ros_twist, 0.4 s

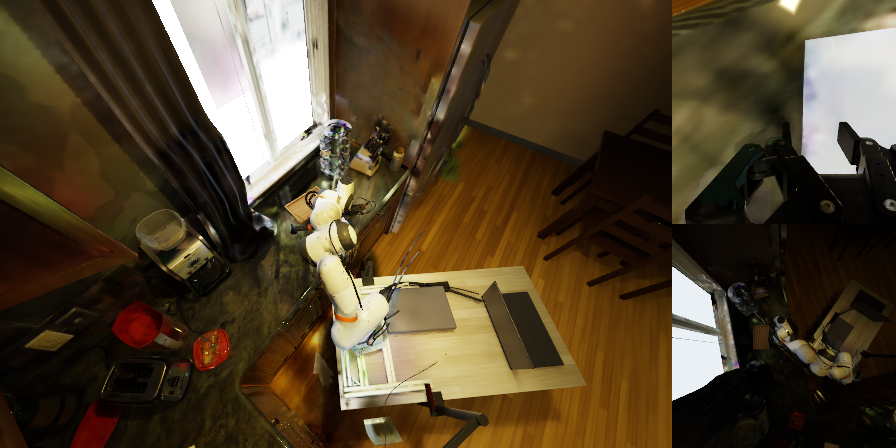R 652 -10 6, 0 0 -100, -51 86 0, 49. Camera -197 116 1267, 54 -5 -84, -9 -100 0

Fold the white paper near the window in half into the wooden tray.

twist: {linear: {x: 0.000, y: -0.001, z: -0.019}, angular: {x: 0.00, y: 0.00, z: 0.00}}
gripper: {position: 0.050}
